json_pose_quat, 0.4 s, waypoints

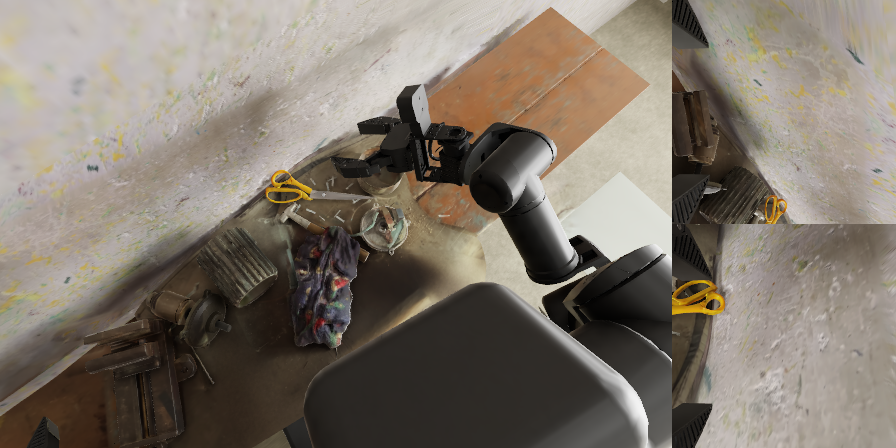R 481 -167 155, 68 53 -50, 48 -84 -24, 108. L 267 443 305, 73 -34 -59, -40 -91 2, 108. Camera 145 28 839, 26 -14 -95, -48 -88 0
{"right": {"position": [0.481, -0.167, 0.155], "rotation": [0.228, -0.851, -0.166, -0.443], "gripper": 0.108}, "left": {"position": [0.267, 0.443, 0.305], "rotation": [0.104, 0.874, -0.179, 0.439], "gripper": 0.108}}

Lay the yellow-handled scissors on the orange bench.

{"right": {"position": [0.470, -0.081, 0.112], "rotation": [0.149, -0.878, -0.279, -0.360]}}
